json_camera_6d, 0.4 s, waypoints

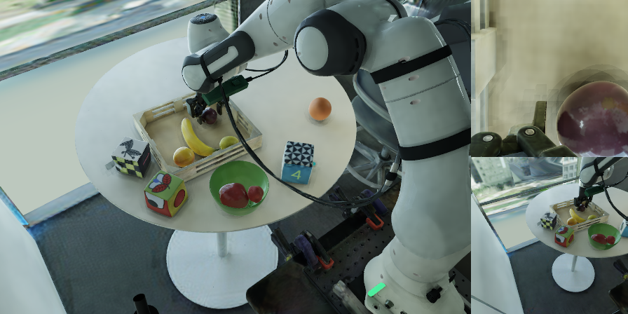R -84 -128 1225, 0 65 76, -81 44 -38, 71. Camera 879, 0 -64 -76
{"arm": {"position": [-0.084, -0.128, 1.225], "rotation": [0.582, 0.618, -0.529, -0.813, 0.440, -0.380], "gripper": 0.071}}

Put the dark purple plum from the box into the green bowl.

{"arm": {"position": [-0.084, -0.130, 1.226], "rotation": [0.580, 0.622, -0.526, -0.814, 0.443, -0.374], "gripper": 0.072}}
